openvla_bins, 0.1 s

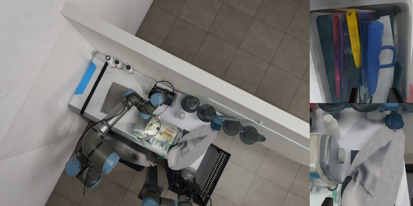R 192 420 1024, 23 -38 90, 88 47 -3, 88. L 82 -51 1378, 23 -11 97, 42 -89 -20, 38. Camera 1615, 0 -4 -100

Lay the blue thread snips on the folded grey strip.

128 128 128 128 128 128 255 129 127 131 130 129 128 112
